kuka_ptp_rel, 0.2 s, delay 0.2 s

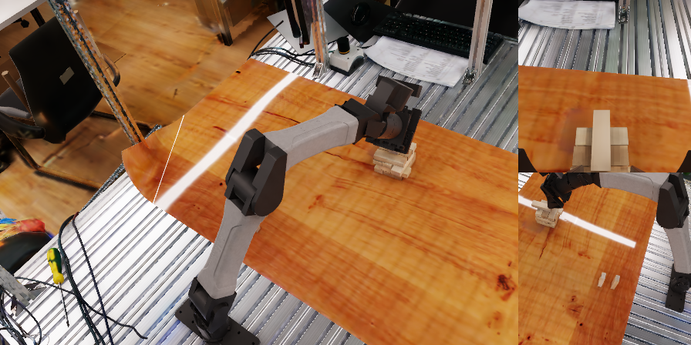R joints -13 128 111 -29 -13 -13, 564 -100 98, 71 8 -70, 10 -99 -1, 51. Camera -165 -516 1002, 41 53 -74, 63 -76 -19

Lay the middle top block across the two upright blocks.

PTP_REL {A1 0.00, A2 -0.01, A3 -0.08, A4 0.02, A5 0.00, A6 0.00}
GRIP(50.9)
